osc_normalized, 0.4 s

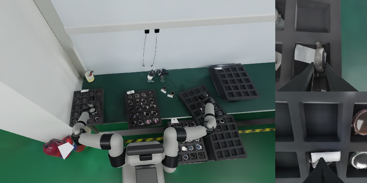R 367 -605 44, 8 3 -100, 28 -96 -1, 0. L 503 380 34, 56 -18 -81, 1 -97 23, 17. Camera -90 33 1316, 49 -3 -87, -9 -100 -1

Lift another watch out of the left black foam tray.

[0.007, -0.006, -0.027, 0.000, 0.000, 0.000, 0.99, 0.002, -0.008, -0.018, 0.002, 0.004, 0.011, 0.93]
